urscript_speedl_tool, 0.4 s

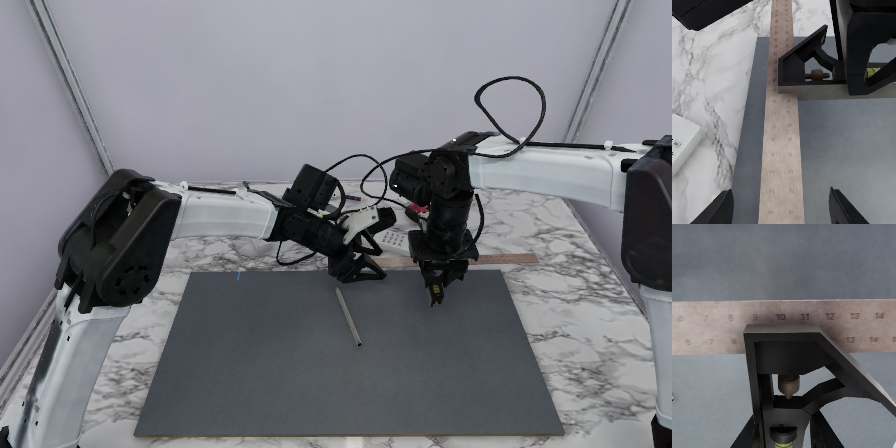R 164 555 496, 0 100 -1, 100 0 3, 29. L 68 567 551, 82 57 3, 3 1 -100, 56. Camera 656, -1 65 76, 100 1 0

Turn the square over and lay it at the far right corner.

speedl(in_tool([0.002, 0.000, -0.001, 0.00, 0.01, 0.01]), a=5) # right
rq_move(255) # right
speedl(in_tool([-0.011, -0.003, -0.012, -0.01, -0.02, -0.02]), a=5) # left
rq_move(255) # left
